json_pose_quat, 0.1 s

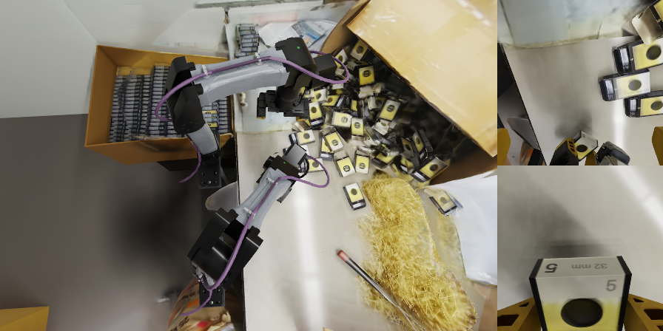R 220 67 44, 0 0 -100, 71 -70 0, 49. L 246 261 193, -1 -1 -100, 99 -10 -1, 93. Camera 130 -54 837, 2 25 -97, 100 -6 0
{"right": {"position": [0.220, 0.067, 0.044], "rotation": [0.001, 0.922, 0.388, 0.002], "gripper": 0.049}, "left": {"position": [0.246, 0.261, 0.193], "rotation": [0.001, -0.742, -0.670, 0.005], "gripper": 0.093}}

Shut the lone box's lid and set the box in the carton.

{"right": {"position": [0.236, 0.081, 0.098], "rotation": [-0.092, 0.956, 0.262, 0.094], "gripper": 0.047}}
